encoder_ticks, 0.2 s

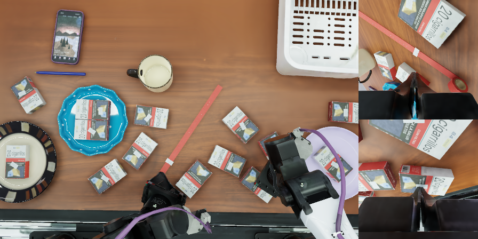R joints 19 78 42 -50 1 51, 175 -220 45, 6 1 -100, -53 -85 -4, 0. L joints -67 85 44 -18 -17 44, 186 40 67, 44 -34 -83, -83 20 -52, 0. Camera 278 -22 844, 8 2 -100, 0 -100 -2
2262,2939,2524,1484,2055,2625,0,1281,3011,2545,1841,1860,2554,0

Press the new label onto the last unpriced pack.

2261,2961,2509,1497,2054,2625,0,1281,3011,2545,1841,1859,2554,0
